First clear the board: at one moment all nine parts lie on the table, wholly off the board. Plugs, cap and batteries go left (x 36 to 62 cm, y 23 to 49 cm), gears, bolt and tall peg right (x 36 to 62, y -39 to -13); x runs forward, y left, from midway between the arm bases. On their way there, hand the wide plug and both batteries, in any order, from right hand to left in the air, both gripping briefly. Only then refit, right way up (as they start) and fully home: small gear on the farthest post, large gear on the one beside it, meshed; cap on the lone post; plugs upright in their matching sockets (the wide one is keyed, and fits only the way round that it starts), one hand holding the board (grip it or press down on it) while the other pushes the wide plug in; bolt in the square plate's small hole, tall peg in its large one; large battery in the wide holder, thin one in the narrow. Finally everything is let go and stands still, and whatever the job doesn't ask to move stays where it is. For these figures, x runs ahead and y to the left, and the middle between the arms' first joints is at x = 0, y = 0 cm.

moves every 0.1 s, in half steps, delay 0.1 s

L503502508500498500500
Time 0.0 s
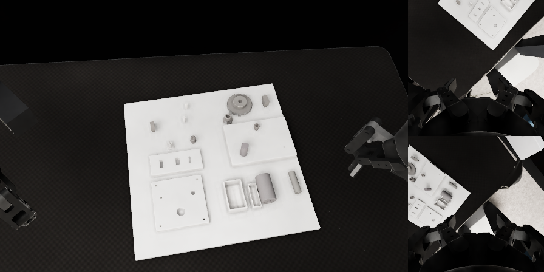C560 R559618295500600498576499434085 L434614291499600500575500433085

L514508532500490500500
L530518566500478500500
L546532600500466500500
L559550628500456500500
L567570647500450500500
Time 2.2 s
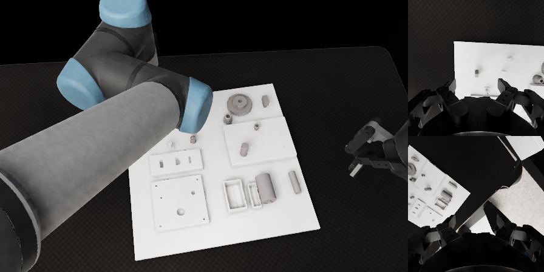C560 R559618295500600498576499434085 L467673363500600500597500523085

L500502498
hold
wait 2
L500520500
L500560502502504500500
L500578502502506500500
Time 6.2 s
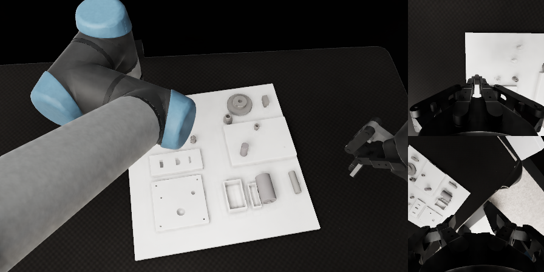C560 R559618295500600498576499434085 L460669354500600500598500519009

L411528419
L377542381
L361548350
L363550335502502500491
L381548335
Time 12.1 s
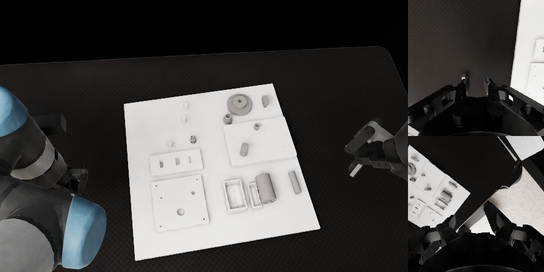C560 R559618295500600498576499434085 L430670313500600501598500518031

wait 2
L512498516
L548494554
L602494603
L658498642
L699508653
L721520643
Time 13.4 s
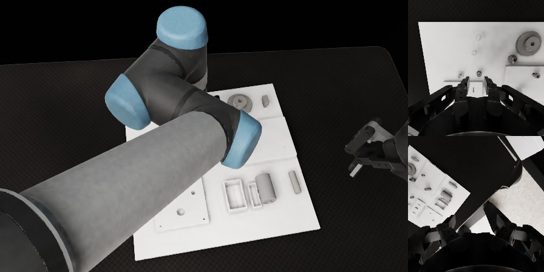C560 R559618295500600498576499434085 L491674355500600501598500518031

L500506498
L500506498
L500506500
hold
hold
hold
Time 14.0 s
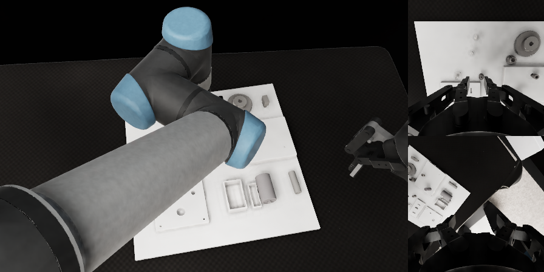C560 R559618295500600498576499434085 L491674355500600501598500518031

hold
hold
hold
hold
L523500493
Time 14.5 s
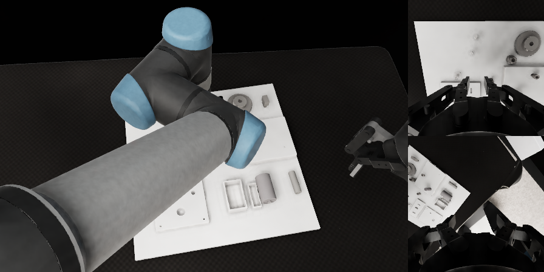C560 R559618295500600498576499434085 L491674355500600501598500518031

L565500482
L583500476
L556500485
L519498494
hold
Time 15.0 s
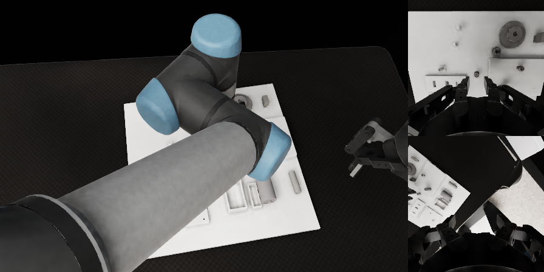C560 R559618295500600498576499434085 L502675351500600501598500518031

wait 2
L500520502
L500560502
L500578500
L498552498
L498518498
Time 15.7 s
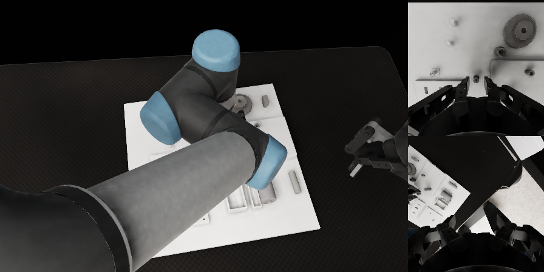C560 R559618295500600498576499434085 L502685352500600501598500518031

hold
hold
hold
L498500500498502500469
L498500500498502500469
L500500500500502500470
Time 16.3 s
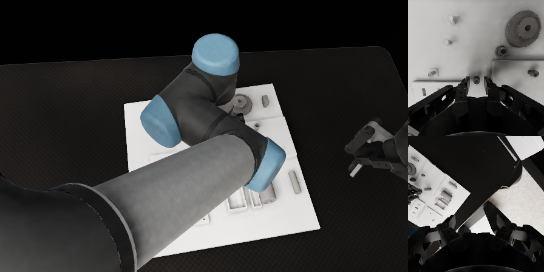C560 R559618295500600498576499434085 L502685351500600500599500517015

L500500500500500500485
L500500500500500500488
L500500500500500500488
L500500500500500500488
hold
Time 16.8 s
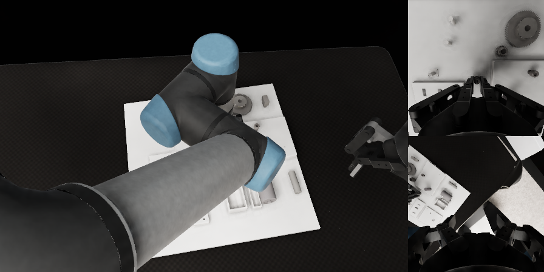C560 R559618295500600498576499434085 L502685352500600501599500517012

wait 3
L496480500
L492460497
L473440489
L458434483
L450442482
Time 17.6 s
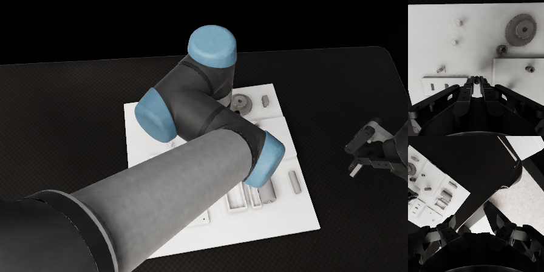C560 R559618295500600498576499434085 L498677349499600500599501517012

L456452483
L473472491
L489484495
L498494500
L498496500
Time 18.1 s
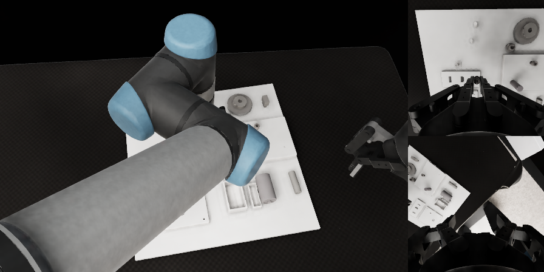C560 R559618295500600498576499434085 L492671347500600500599500517012

L500496502
L500496502
L500496500
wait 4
L478504499
L418516492
L338532475
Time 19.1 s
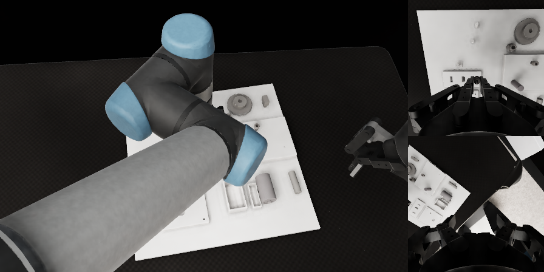C560 R559618295500600498576499434085 L488672347500600500599500517012

L272544449
L244550417
L247552389
L279548375
L329538383
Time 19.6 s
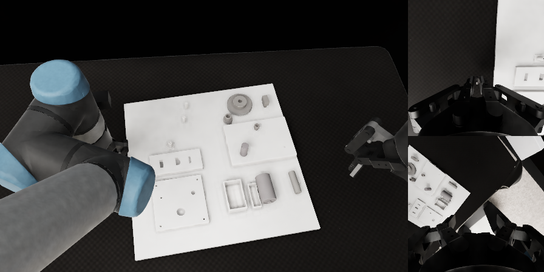C560 R559618295500600498576499434085 L434683327500600500599500517012

L395524417
L454510460
L491504491
hold
hold
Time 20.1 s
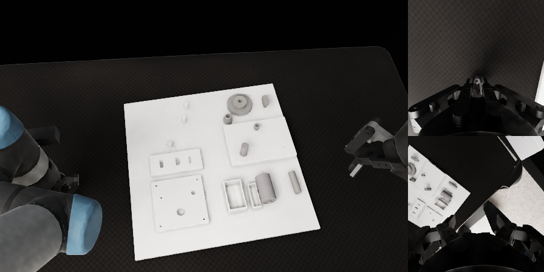C560 R559618295500600498576499434085 L421686317500600501599500517012

hold
hold
L500502500
L500504500
L500504500
L500504500
hold
hold
L500504500
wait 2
L500500500
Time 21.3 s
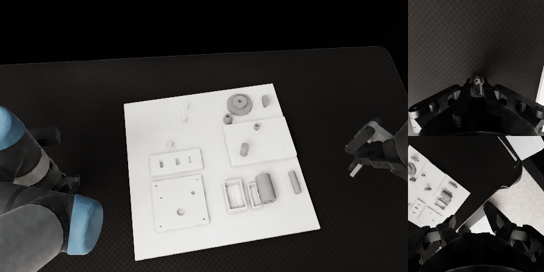C560 R559618295500600498576499434085 L421686317500600501599500517012

hold
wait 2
L500500500500500500538
L500500500500500500538
L500500500500500500538
L500500500500500500528
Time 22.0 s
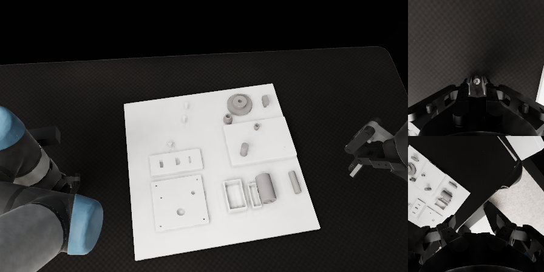C560 R559618295500600498576499434085 L421687317500600501599500517035

L500500500500500500515
hold
hold
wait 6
L500482500
L500466500
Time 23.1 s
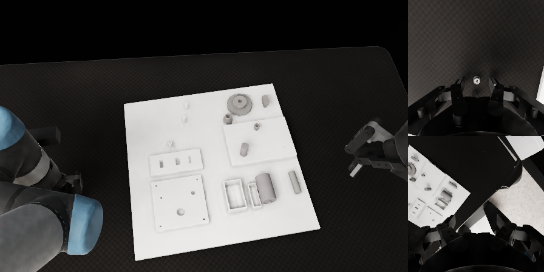C560 R559618295500600498576499434085 L421686317500600500599500517050

L509446507488490497500
L518438514479482491500
L533432528471474488500
L540434533471474488500
L544442537481482494500
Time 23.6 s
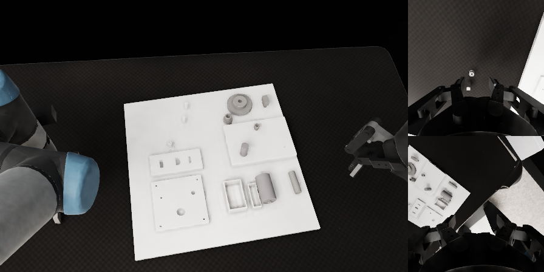C560 R559618295500600498576499434085 L426673321507599484595498530050

L544448537492492497500
L536460533
L533464528
L518480516
L509490507
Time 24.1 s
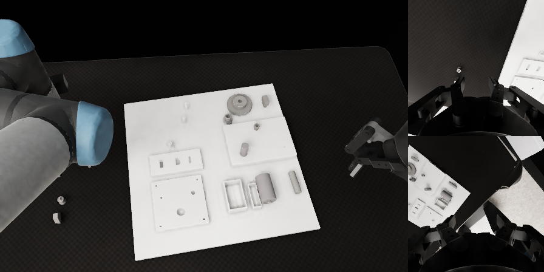C560 R559618295500600498576499434085 L434664327508598481594498533050

hold
hold
R499504510500496500500
R493518539500484500500
R483538578500468500500
R466562617502454500500
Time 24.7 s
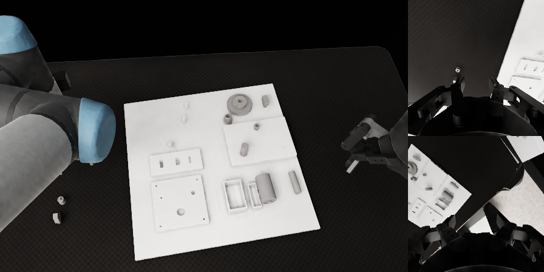C560 R558621301500600498581499441085 L434664327508598481594498533050

R445586638502442500500
R420612650502436500500
R398632645502432500500
R382646631502432500500
R374648608502436502500
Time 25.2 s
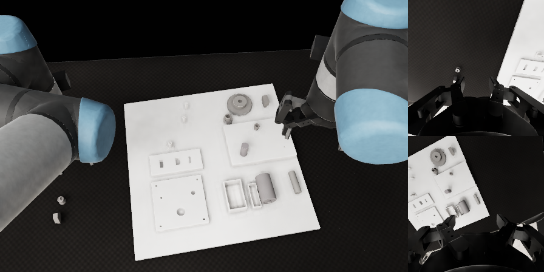C560 R540647333500600500599500487085 L434664327508598481594498533050

R380638580500444502500
R401614553500456500500
R434574528500472500500
R471534511500488500500
R492508503
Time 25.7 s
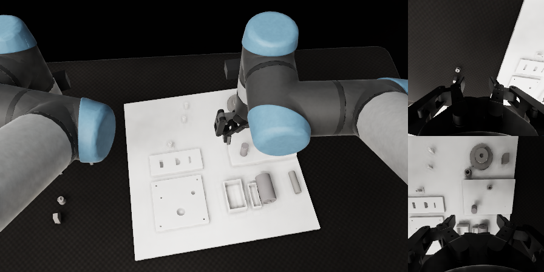C560 R520669345500600500598500517085 L434664327508598481594498533050

hold
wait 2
R498522502
R498564502
R498580500
R498554498
